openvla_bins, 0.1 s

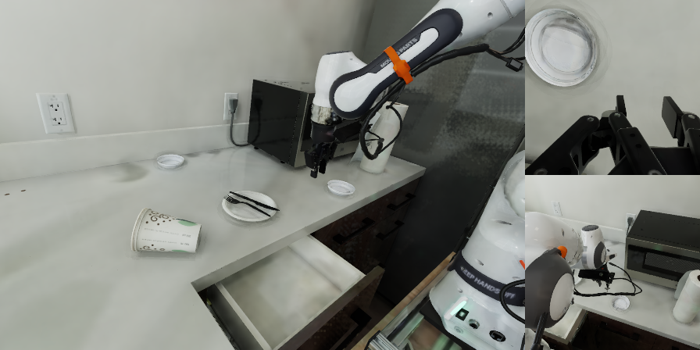R 177 -10 810, -2 86 51, -73 34 -59, 40. Camera 396, 11 -90 -42

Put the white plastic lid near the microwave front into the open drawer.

133 127 130 129 130 128 116
